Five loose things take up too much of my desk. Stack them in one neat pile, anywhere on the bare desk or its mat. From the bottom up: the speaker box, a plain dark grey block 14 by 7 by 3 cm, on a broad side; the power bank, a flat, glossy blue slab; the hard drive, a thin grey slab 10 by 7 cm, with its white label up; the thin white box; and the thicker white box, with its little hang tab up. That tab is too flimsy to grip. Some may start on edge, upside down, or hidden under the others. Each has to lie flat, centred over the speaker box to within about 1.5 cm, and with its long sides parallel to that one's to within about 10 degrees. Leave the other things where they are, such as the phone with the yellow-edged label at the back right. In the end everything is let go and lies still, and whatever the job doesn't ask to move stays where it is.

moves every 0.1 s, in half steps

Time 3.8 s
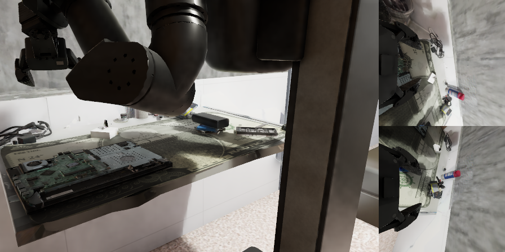C516 R540525534433558546558502581093e604515434 L410527432471560574593499537092e489514344

R496504493506486494500
R491510489514472488500
R491520480518458481500
R490526476522450477500e591456521
R490528476524448476500e591452533
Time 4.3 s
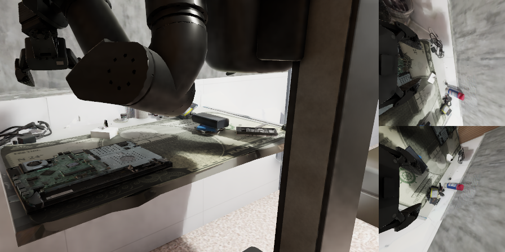C516 R536527531428560534531483594093e617509436 L410527432471560574593499537092e489514344

R494530475522448474500
R490528473522446474500
R488528475525446474500
R487528476524446476500
R488528475524448476500
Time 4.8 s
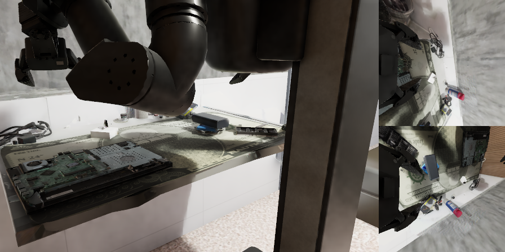C516 R532533524431572512471458586093e632497451 L410527432471560574593499537092e489514344

R487524479524448476500
R484522476524446476500
R484520479527446476500
R486522478525446477500
R484522479525444477500
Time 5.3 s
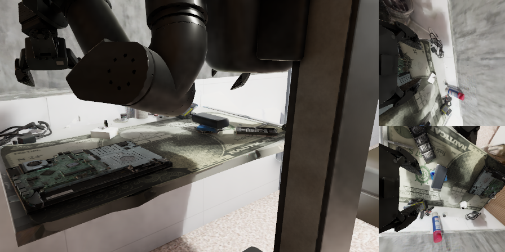C516 R528538517446584499426453549093e635487470 L410527432471560574593499537092e489514344

R486520480527446476500
R486518480527446476500
R483518478525444477500
R483518480525446477500
R481518482525446477500
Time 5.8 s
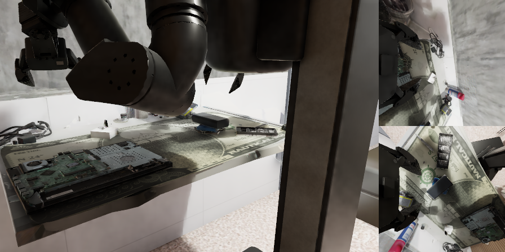C516 R525544512467595498406467494093e627481488 L410527432471560574593499537092e489514344

R477518481527446478500
R473520479525446480500
R473526474525444480500
R470532474525446480500
R467548465520456483500
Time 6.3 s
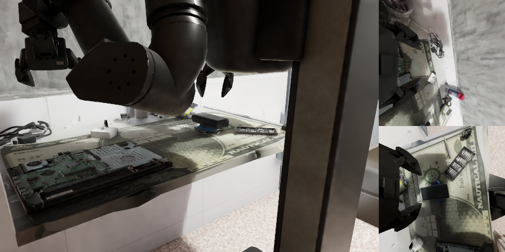C516 R520552506485598510417493444093e611489495 L410527432471560574593499537092e489514344

R463562461515466487500
R480540472507482493500e465510508
R493512487e490492513
R500498506
hold
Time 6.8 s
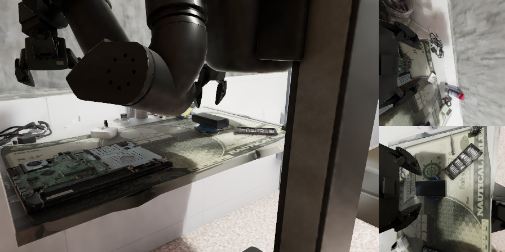C516 R517558502489598514424500435093e604492496 L410527432471560574593499537092e489514344

hold
hold
R507520498
R514542497500500497500
R518556495
R508556494
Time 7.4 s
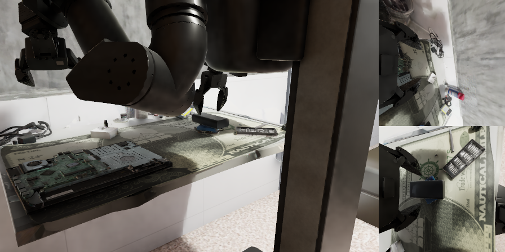C516 R518566502489598514424501435093e605493495 L410527432471560574593499537092e489514344

R503542494
R503530494
R501516496
R503508497
R500502497500500500460
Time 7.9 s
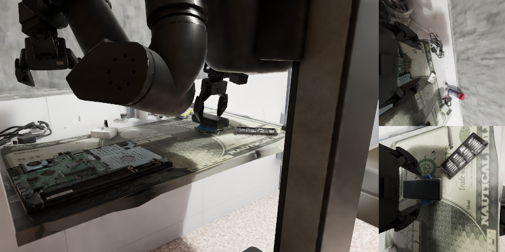C516 R518571501490599514424501435093e604494494 L410527432471560574593499537092e489514344

R500502497500500500460
R500502497500500500460
R500502497500500500460
R500502497500500500460
R500502497500500500460
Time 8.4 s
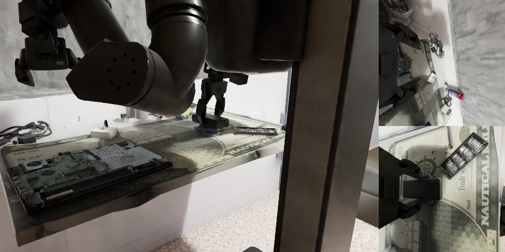C516 R518571501490598514424501435067e603495494 L410527432471560574593499537092e489514344

R496472499500500500460
R491442497
R442446488500502503490
R401468479
R379488458499502504490
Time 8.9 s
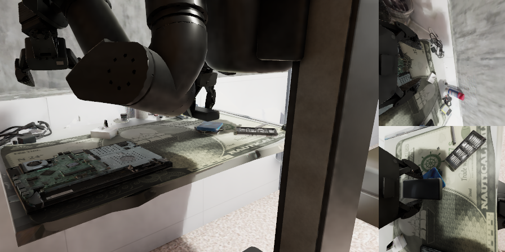C516 R506563496490599513423501437067e593498494 L410527432471560574593499537092e489514344

R381498462e391514503
R383508465500504500490e388504503
R385512469
R422536477
R456556488501502501490
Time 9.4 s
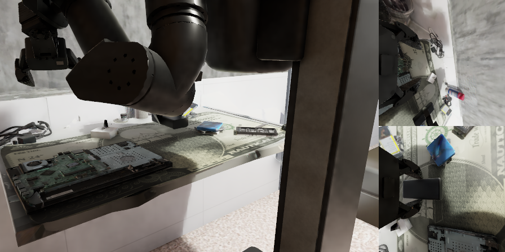C516 R481569488489599513421500439067e569501491 L410527432471560574593499537092e489514344

R489540500
R497510497e496494507
R497498503e499490513
R499496507
R497496506
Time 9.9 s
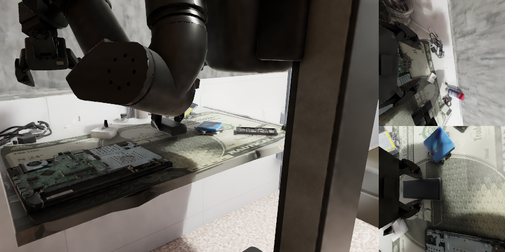C516 R480573487490599514421501439067e568501491 L410527432471560574593499537092e489514344

R496496504
R497496503
R499496501
hold
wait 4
R499516504
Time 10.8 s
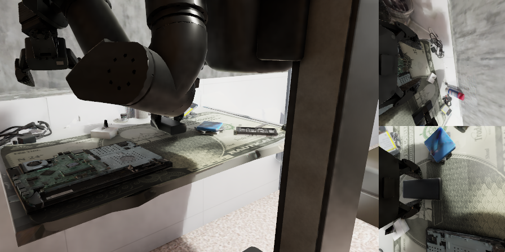C516 R479573488490599514421500439067e567501491 L410527432471560574593499537092e489514344

R494532509
R500532506
R500522500
R500512497500498500516
R501508496500498500516
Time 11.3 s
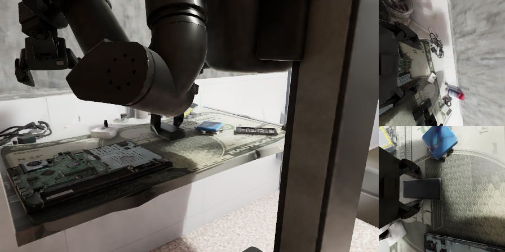C516 R479578489489598514421500439071e567501491 L410527432471560574593499537092e489514344

R501504496500498500514
R503504497499500499507e497494506
R503504497
R503504500
R503506500
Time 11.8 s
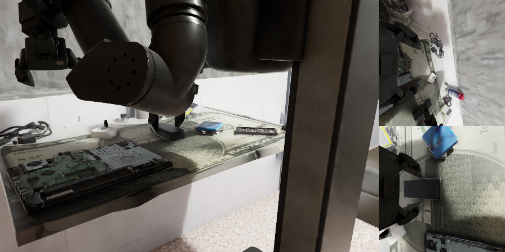C516 R479578489489599514421500439082e566500492 L410527432471560574593499537092e489514344

R504504499
R503502497
hold
hold
hold
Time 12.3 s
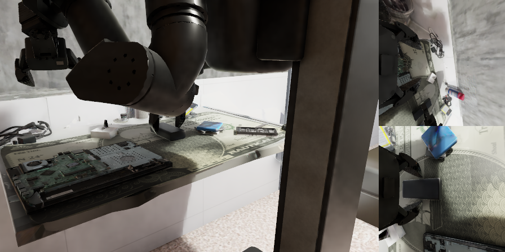C516 R479578489490599513421500439082e567500492 L410527432471560574593499537092e489514344

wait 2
R499466501
R500434500
R520424514497520503500
R548430522494542500500
R574466524490554499505
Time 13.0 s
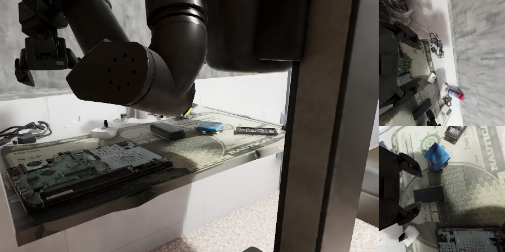C516 R485565491493599513412500452082e572500493 L410527432471560574593499537092e489514344

R577490521489558500505e579500504
R589504526489562497506e581494506
R585502524489560497500
R589504523489560497500
R591504527489562497500
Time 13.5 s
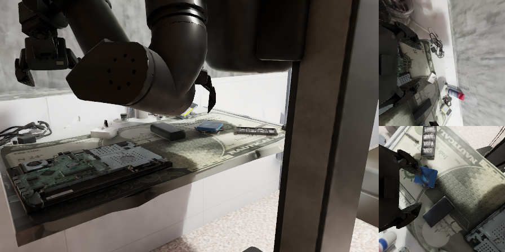C516 R508563499499600504401499514088e594500492 L410527432471560574593499537092e489514344

R585516527491546497500e572478500
R580526524494530500500e568468507
R548518513499514499500
R516508501
hold
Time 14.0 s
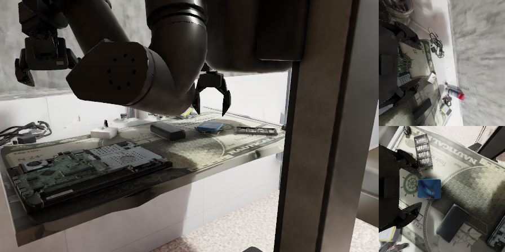C516 R521567503500600500405500533088e605496491 L410527432471560574593499537092e489514344

hold
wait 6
R498512484500504500500
R495526468500506500500
R498538467
R498544482e494502500
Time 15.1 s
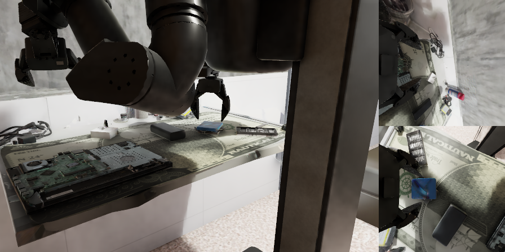C516 R519572499500600500406500535088e604499489 L410527432471560574593499537092e489514344

R503536494e496496507
R504524499
R501512501
R500504500
R499502499500500500460
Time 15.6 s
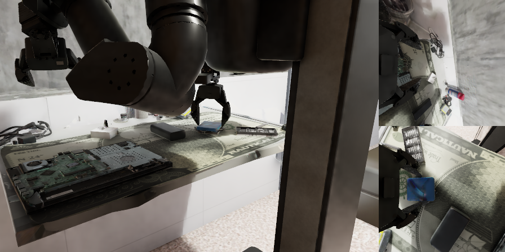C516 R520577499501600501406500535085e603498490 L410527432471560574593499537092e489514344

R499502499500500500460
R499500499500500500460e499490513
R500496500500500500460e497490511
R501494501500500500460
R500496500500500500460
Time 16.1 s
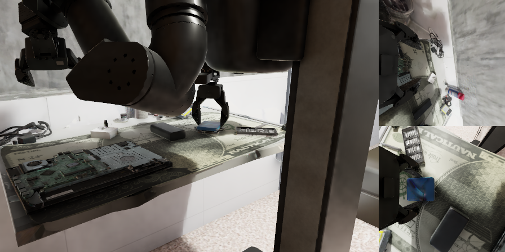C516 R520576498501600500406501535079e603497491 L410527432471560574593499537092e489514344

hold
hold
R496470501
R496440501500498500490
R462432496500474503490
R433440488500454503490
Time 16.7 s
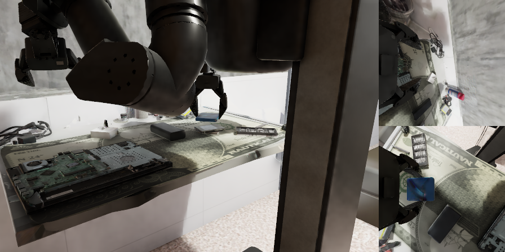C516 R516566497501600499403501523079e600495494 L410527432471560574593499537092e489514344

R415466481501446504490
R413488483501442501490e419478541
R416498480500442500490e410472541
R415496487503442500490
R415500484503442500490
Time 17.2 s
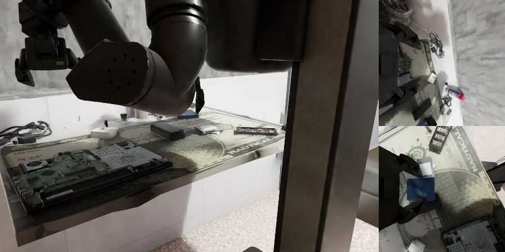C516 R494564491500600500405500469079e579491502 L410527432471560574593499537092e489514344

R413500483501442501490
R429510487500452500490
R442520491500462500490e419470503
R470516496501482499490e455478504
R493502504
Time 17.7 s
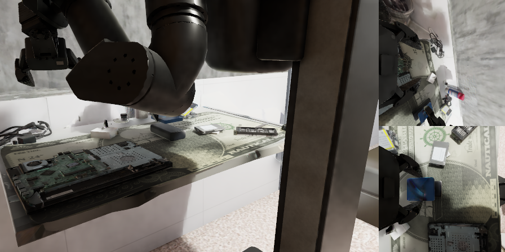C516 R480566487500600500420500439079e560486503 L410527432471560574593499537092e489514344

hold
hold
hold
R500516500
R501534499500498500490
R503532497
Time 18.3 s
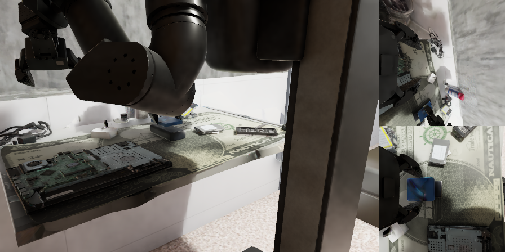C516 R480570488500600500421500439079e560486502 L410527432471560574593499537092e489514344

R504524496
R500512497500500500514
R501508499500500500514
R500504497500500500512
R501504499499500499506
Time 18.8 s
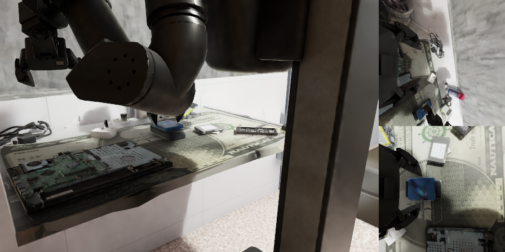C516 R480572488500600500421500439091e560487502 L410527432471560574593499537092e489514344

R501504499
hold
hold
hold
R510474501499512501500
R520448505497526500500
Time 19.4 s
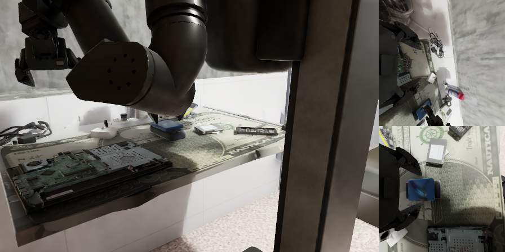C516 R482569488501600500417500444092e563488502 L410527432471560574593499537092e489514344

R536458512494548503500
R544482515493562504500
R558500512492566500500
R553500512492566503500
R554502513492566503500e572510492
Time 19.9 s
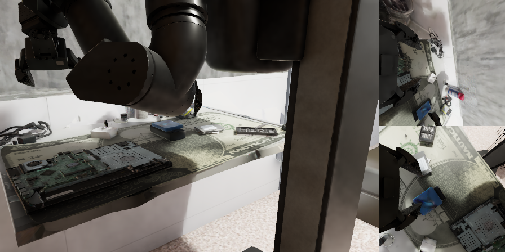C516 R494565492496600494400496500092e581492501 L410527432471560574593499537092e489514344

R554502513493566502500e565506491
R553502512493564502500
R553502512492564503500
R554502516492566503500
R551502516493566502500
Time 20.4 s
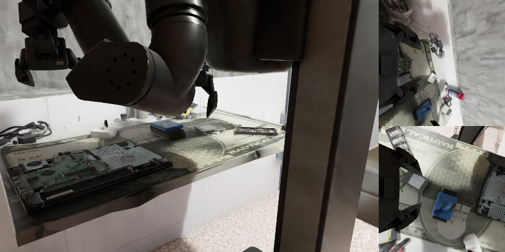C516 R507566497490599491420497559092e596495496 L410527432471560574593499537092e489514344

R554504516493566502500
R557506516492566503500
R564516520494554503500
R567524520496544501500
R543516511496524499500
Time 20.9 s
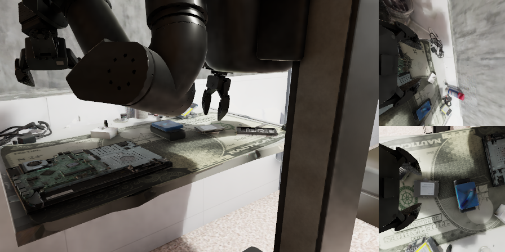C516 R522570501485599493457500590092e606498488 L410527432471560574593499537092e489514344

R514504503499506499500
hold
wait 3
R486518495500498500500
R470538488
R479542488
